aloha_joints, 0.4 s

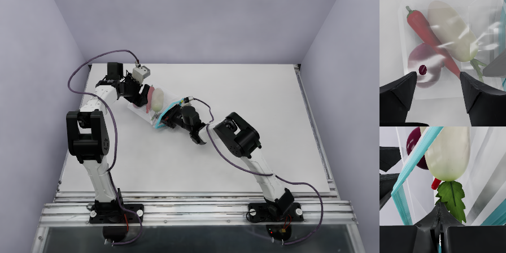R joints 43 143 82 51 -9 81, 426 169 44, 61 77 -19, -2 -23 -97, 0. L joints 0 113 87 -27 27 31, 487 242 104, 53 -46 -71, -65 -76 1, 65. Camera -170 29 967, 50 -1 -86, -1 -100 0
[-0.006, 1.976, 1.515, -0.466, 0.469, 0.536, 0.73, 0.742, 2.492, 1.427, 0.882, -0.152, 1.417, 0.00]

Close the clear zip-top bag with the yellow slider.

[-0.009, 1.978, 1.517, -0.493, 0.459, 0.537, 0.73, 0.751, 2.459, 1.427, 0.728, -0.097, 1.504, 0.00]
